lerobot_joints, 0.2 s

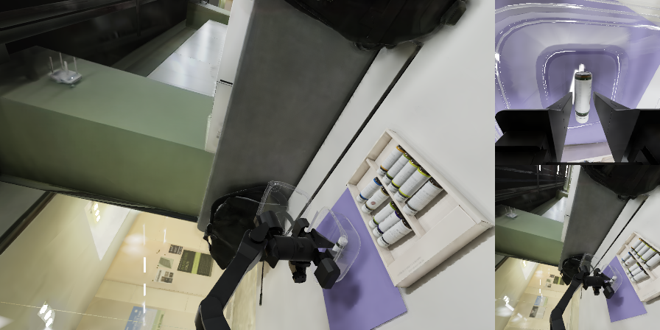R joints 10 157 132 -52 -1 -94, 550 104 22, 20 6 -98, 95 25 21, 32. Camera 195 -382 390, 78 61 -13, 5 -28 -96
{"j1.pos": 10.5, "j2.pos": 157.5, "j3.pos": 131.8, "j4.pos": -52.3, "j5.pos": -1.2, "j6.pos": -94.2, "grip.pos": 37}

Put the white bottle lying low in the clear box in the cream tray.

{"j1.pos": 10.5, "j2.pos": 157.5, "j3.pos": 131.8, "j4.pos": -52.3, "j5.pos": -1.2, "j6.pos": -94.2, "grip.pos": 30}
